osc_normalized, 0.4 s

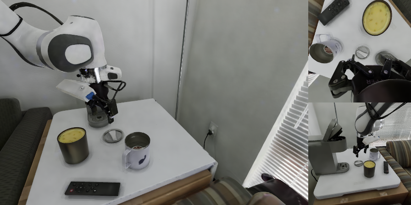R 715 113 117, 6 0 -100, -1 100 0, 89. Camera 408 -302 442, 77 46 -45, 54 -84 5

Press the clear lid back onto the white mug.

[0.000, -0.008, -0.111, -0.001, -0.016, -0.001, -1.00]
